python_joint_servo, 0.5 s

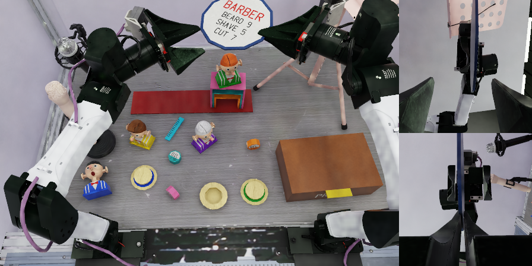R joints 8 76 91 -18 -45 80, 321 -114 492, 60 80 -3, 9 -11 -99, 3. L joints -21 80 77 14 39 -95, 338 33 463, 50 -86 12, -7 10 99, 68. Camera -167 13 957, 49 3 -87, -2 -100 -4
right.servo_j([0.143, 1.327, 1.595, -0.318, -0.789, 1.402])
right.gripper.move(0.003)
left.servo_j([-0.361, 1.398, 1.341, 0.238, 0.677, -1.659])
left.gripper.move(0.068)

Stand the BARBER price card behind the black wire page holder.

right.servo_j([0.074, 1.192, 1.585, -0.476, -0.739, 1.199])
right.gripper.move(0.000)
left.servo_j([-0.384, 1.070, 0.961, 0.309, 0.601, -1.505])
left.gripper.move(0.087)
